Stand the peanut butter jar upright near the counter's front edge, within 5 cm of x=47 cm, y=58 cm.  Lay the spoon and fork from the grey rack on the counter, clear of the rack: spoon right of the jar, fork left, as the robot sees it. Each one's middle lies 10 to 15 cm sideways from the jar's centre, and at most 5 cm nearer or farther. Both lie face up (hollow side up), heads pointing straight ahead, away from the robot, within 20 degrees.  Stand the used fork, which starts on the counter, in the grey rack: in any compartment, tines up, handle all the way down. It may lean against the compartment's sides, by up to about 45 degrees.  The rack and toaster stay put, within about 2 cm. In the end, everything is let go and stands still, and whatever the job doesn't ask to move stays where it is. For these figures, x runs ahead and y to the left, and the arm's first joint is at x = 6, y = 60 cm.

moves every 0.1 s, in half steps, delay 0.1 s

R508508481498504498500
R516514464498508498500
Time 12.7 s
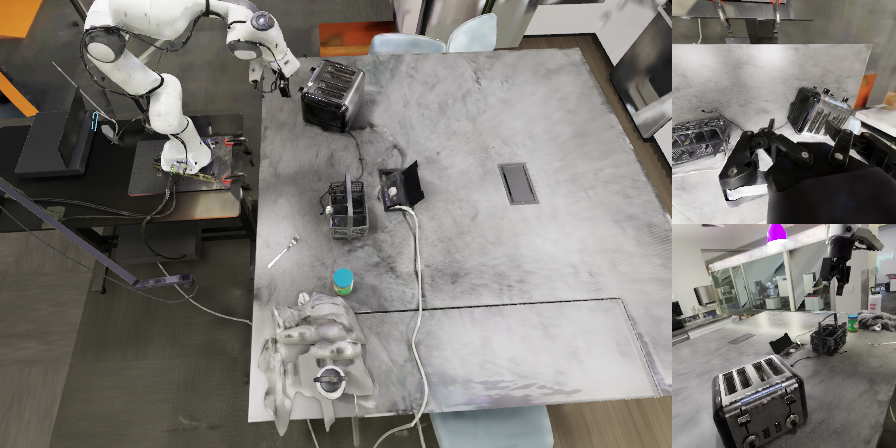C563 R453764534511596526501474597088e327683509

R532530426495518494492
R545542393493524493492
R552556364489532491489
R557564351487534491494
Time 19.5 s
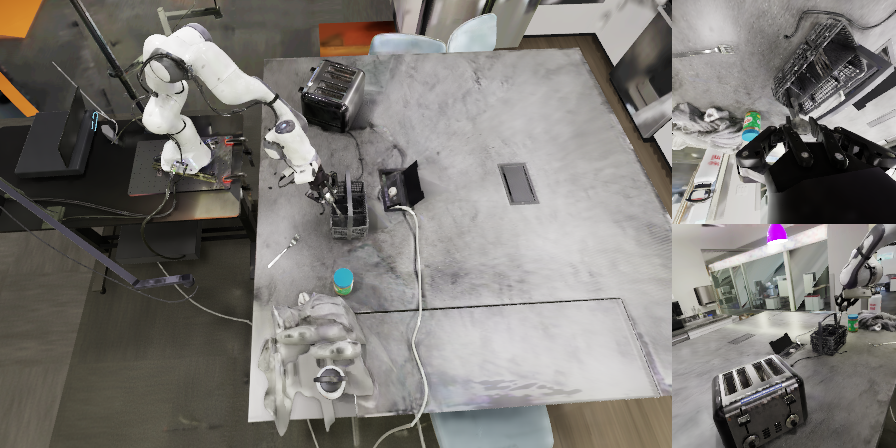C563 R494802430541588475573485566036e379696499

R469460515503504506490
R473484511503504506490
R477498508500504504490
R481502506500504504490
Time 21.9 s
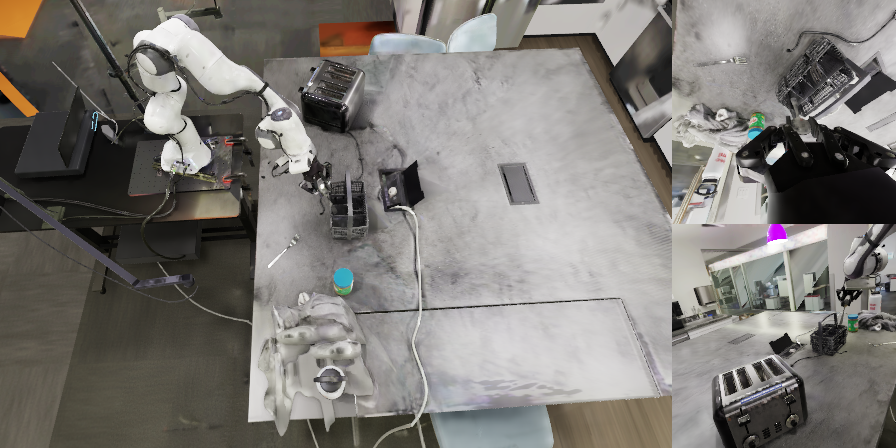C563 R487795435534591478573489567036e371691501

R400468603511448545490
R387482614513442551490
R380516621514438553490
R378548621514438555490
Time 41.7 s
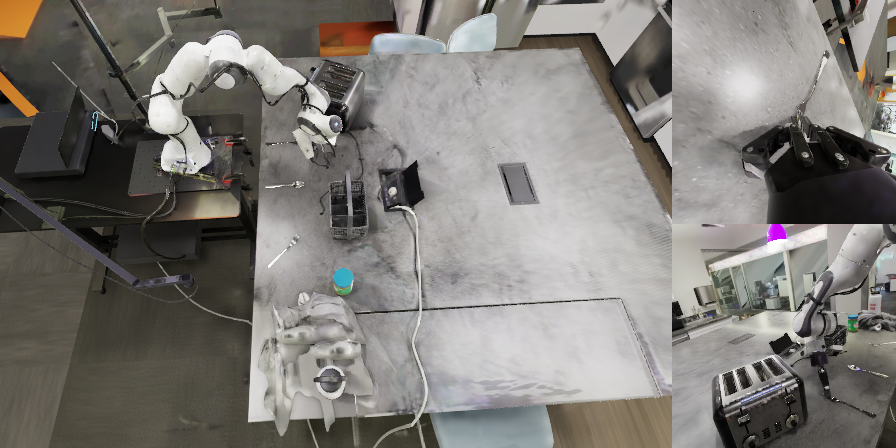C563 R455859546452579538453440565017e405719519

R513394360481492490512
R509382338476488486512
R500380327474486487516
R492386326472486487508
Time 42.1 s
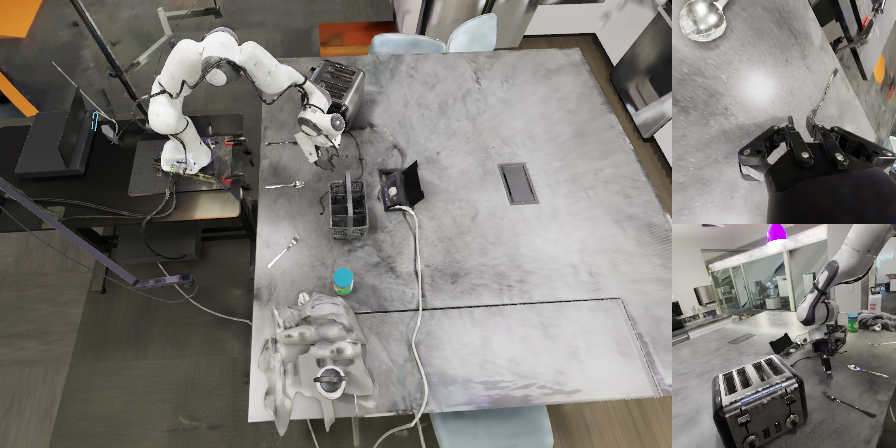C563 R462851527458586529447451569029e401714516

R486398325473486489512
R481410323473488489506
R479428321473488489508
R477442317473488489505
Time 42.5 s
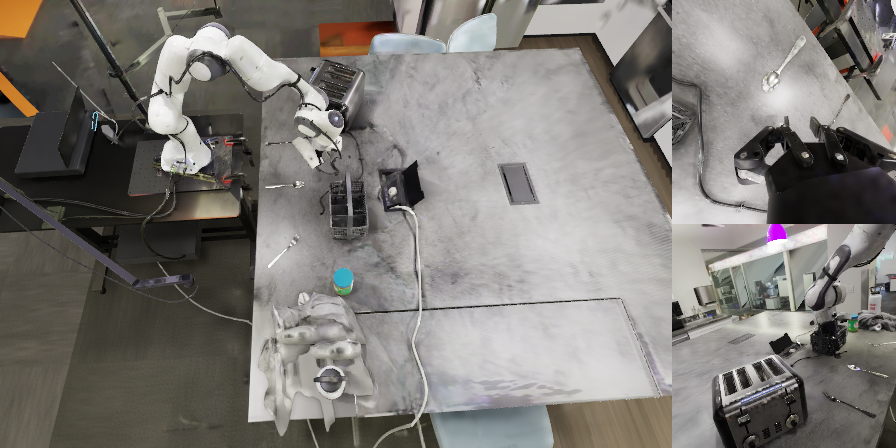C563 R465839501463592513439465571043e395707512

R473458316473488491505
R470470314473488493500
R467484316474488497500
R465492317474488497500
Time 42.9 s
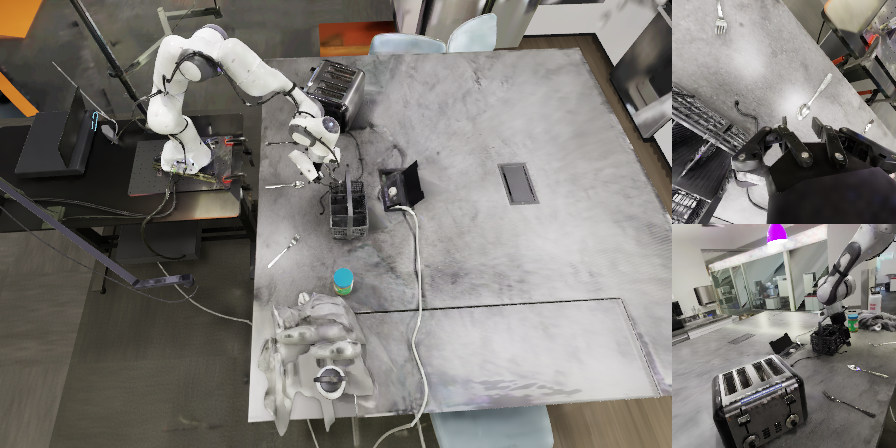C563 R466836474469595498434480572049e393705508

R465504317474488499500
R465514317474488501500
R466520315474490501500
R468520314474490501500
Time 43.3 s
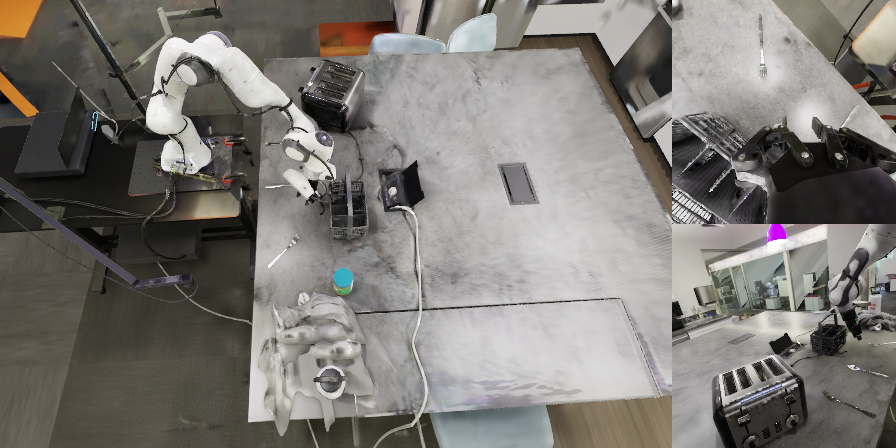C563 R463838447472595484429491570049e394707503

R470534330476492503500
R470546346480492502500
R474552390486494503500
R476552426490496505500
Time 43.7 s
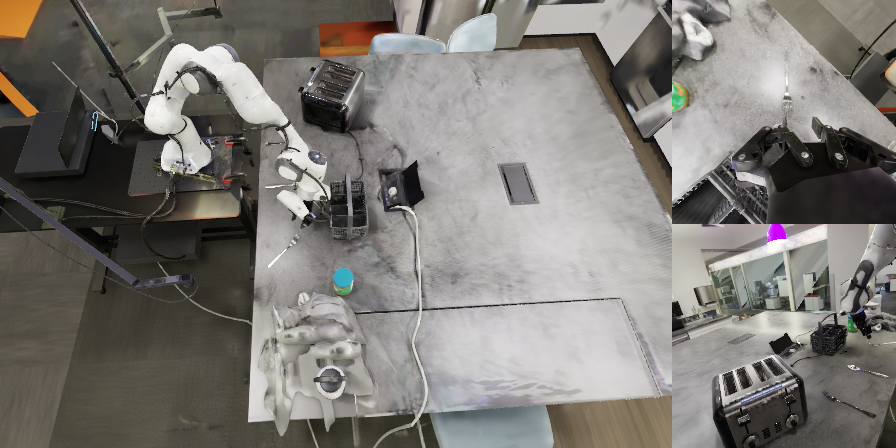C563 R458845424474593473426499568049e398712498

R483530458494498505500
R491508475
R496488480
R496478482
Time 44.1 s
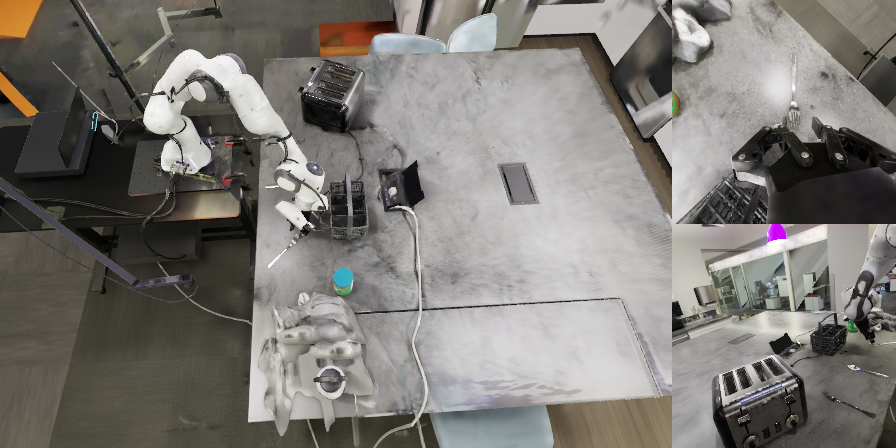C563 R457853419474592471426500567049e402718496

R494476485
R490478485
R489482487
R487484493
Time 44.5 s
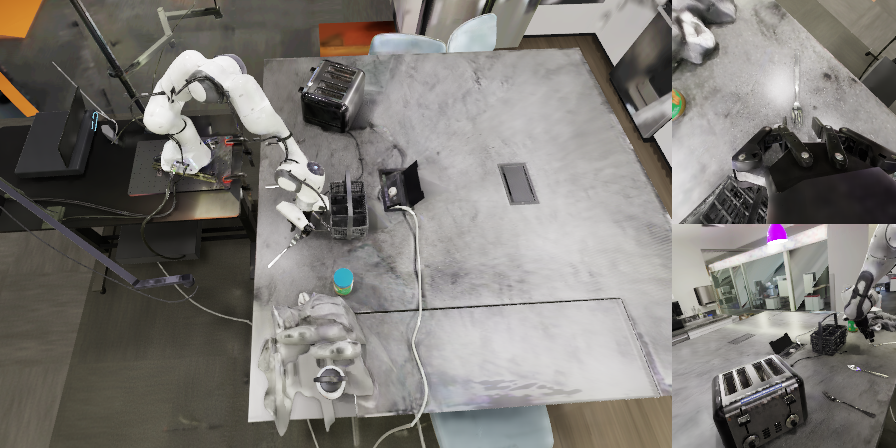C563 R457852417474592469425501566049e402718495

R488486499
R492490505
R497494506
R499498508
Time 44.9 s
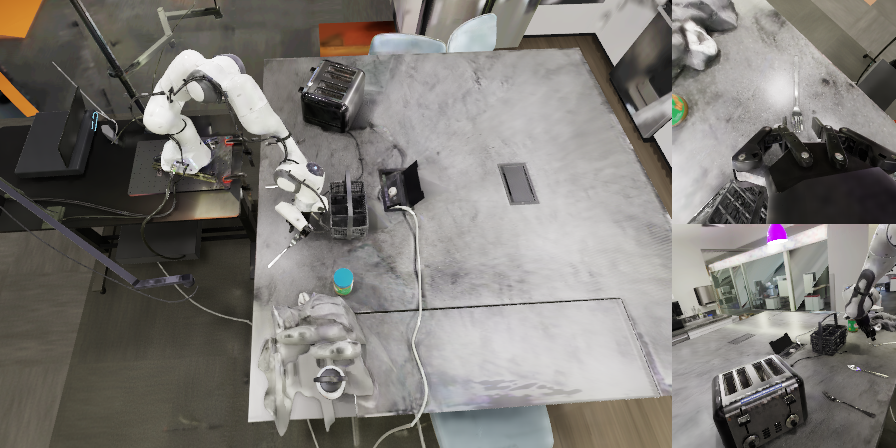C563 R456850416473591469425500567049e401717495

R499502508
R499504506
R499504506
R498504504
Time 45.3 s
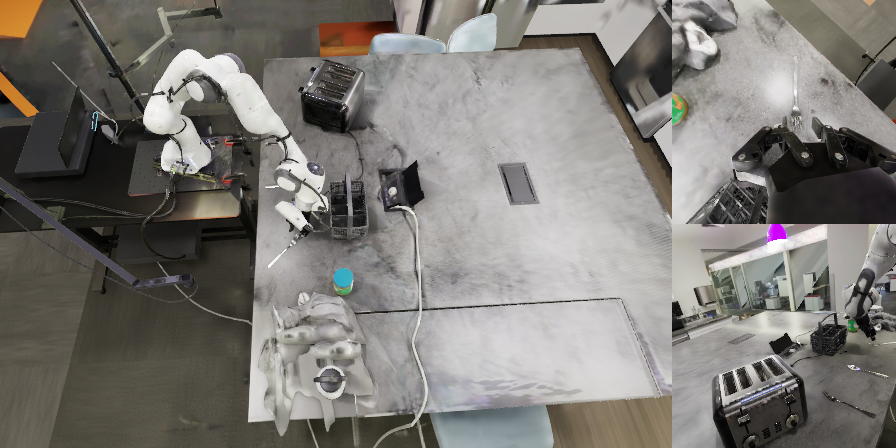C563 R456850417473591470425500567049e401717495

R496504502
R496502500
hold
hold
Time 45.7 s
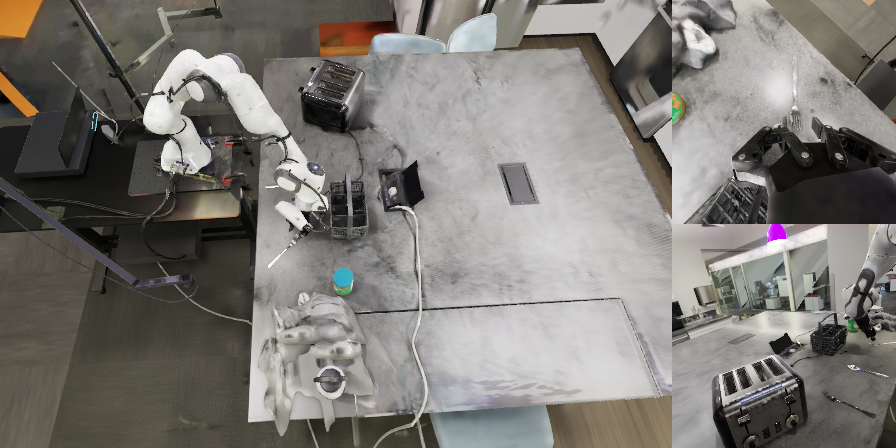C563 R456850417472591470425499567049e401717495

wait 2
R497512494
R493526491
R488540485
R488552481
R492558479500498498500
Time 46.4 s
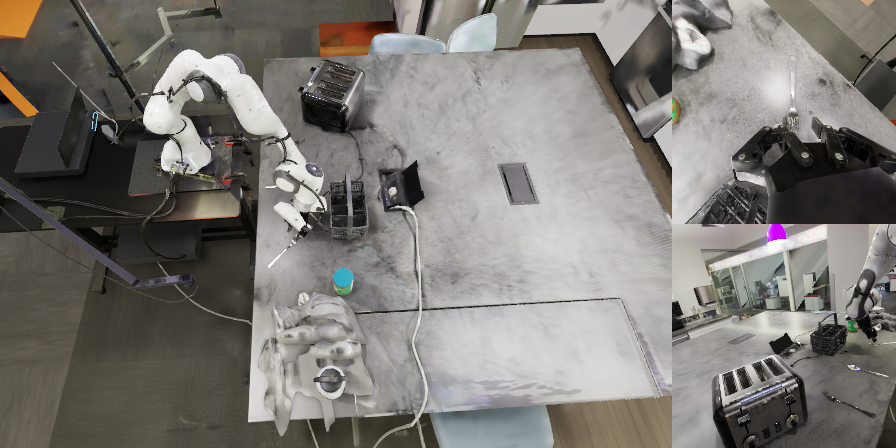C563 R454852417472591470426499567049e401717494

R494560479
R498552480
R502544482
R508530485
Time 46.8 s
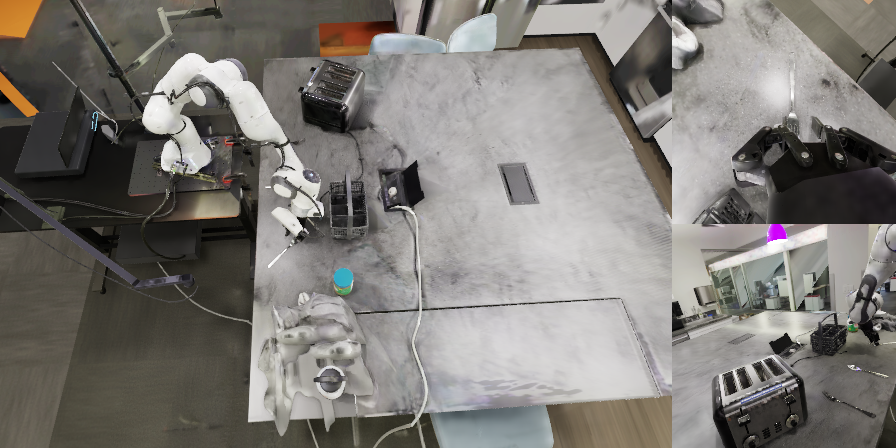C563 R451858415472591471426499567049e402720492

R511520487
R515516488
R515514488
R515514488
R515514488
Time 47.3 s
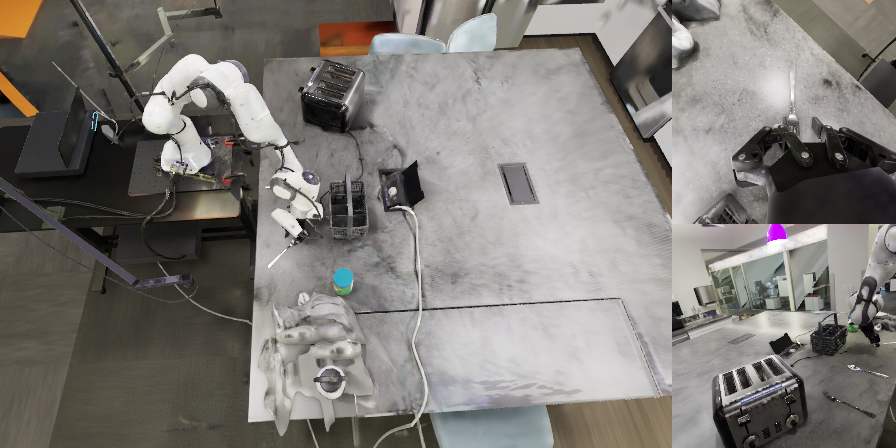C563 R451860415472591471426499567049e403721492

R513512489498496498460
R509510491498498500460
R507508493500498500460
R504502496500498500463
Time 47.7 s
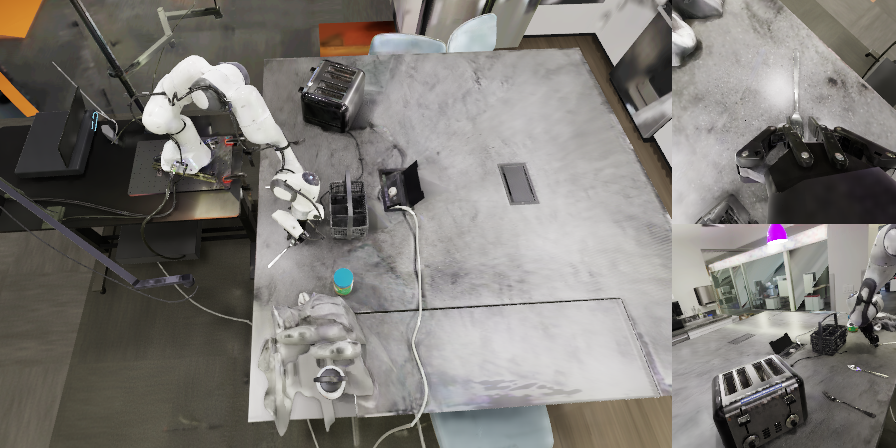C563 R452861414473591470425500567031e404723492

R502498498500498500473
R498498500500500500477
R498498502500500500477
R498498502500500500477
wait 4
R498482502
R498468502
R498444502
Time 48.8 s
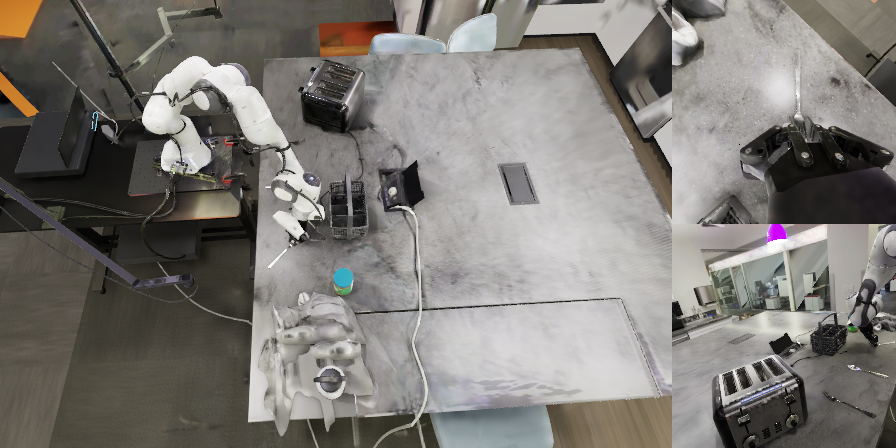C563 R453861413473591469425500566023e404723491

R496424502
R492422505
R485426512
R481448514
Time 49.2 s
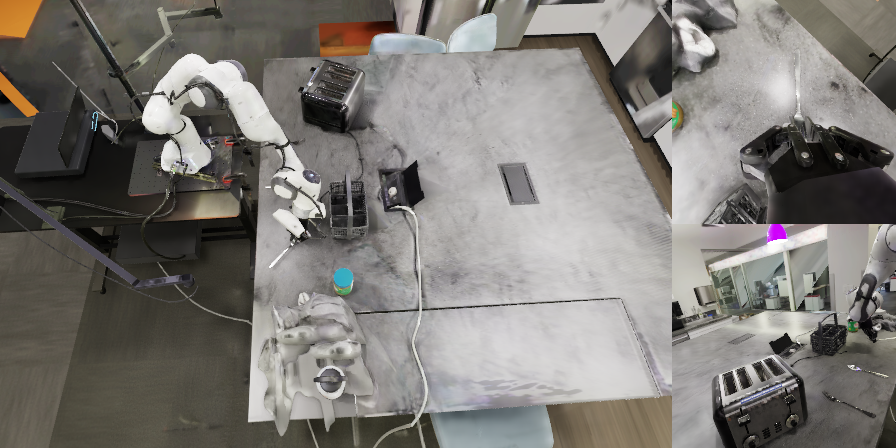C563 R455854411475592469425502566023e402720492

R478466516503500506490
R478480516501500506490
R477488514501500506490
R479488514
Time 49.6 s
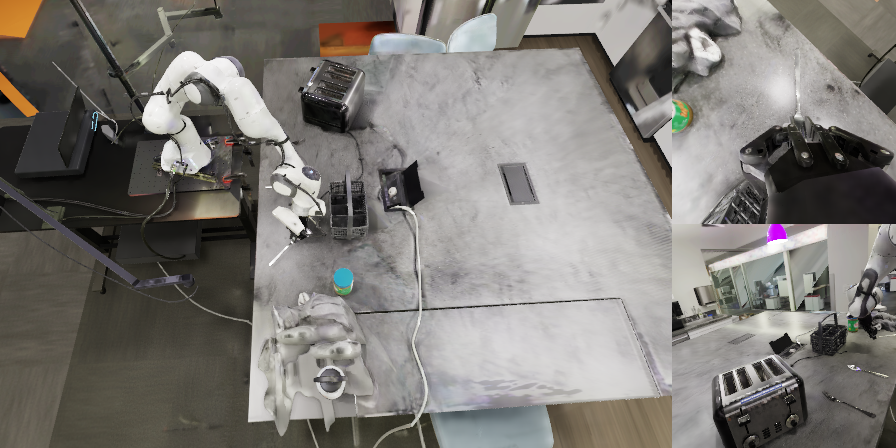C563 R455850412475592469425502566023e400717492

R479488512
R483486512
R489488509
R494492505
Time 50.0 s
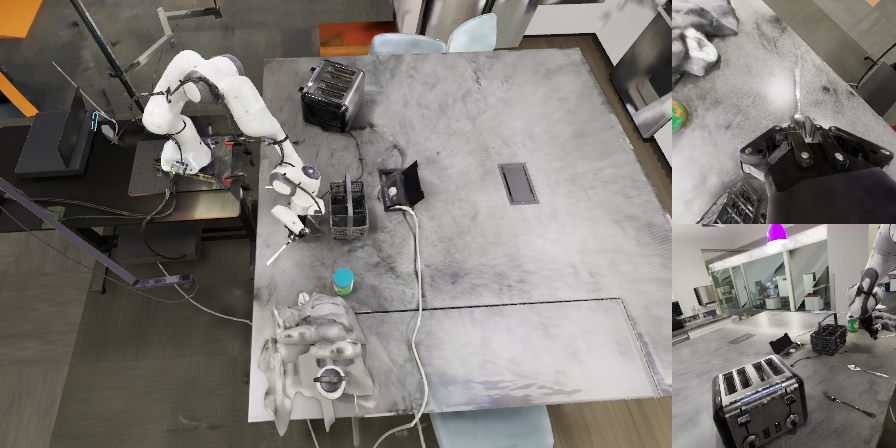C563 R453850413473591469424500565023e400716493

R498496502
hold
R500502498
R502504498
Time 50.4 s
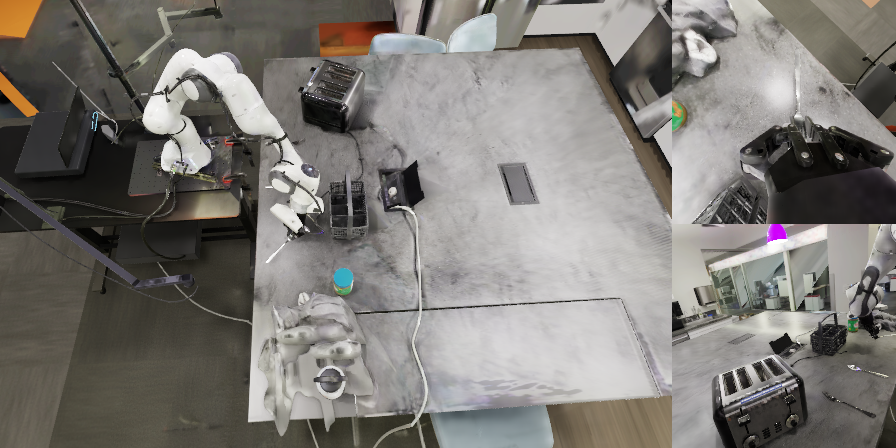C563 R452848414473591470424499566023e399715493

R502504498
R504502498
R504502498
R504504498
R504504498
R504504498
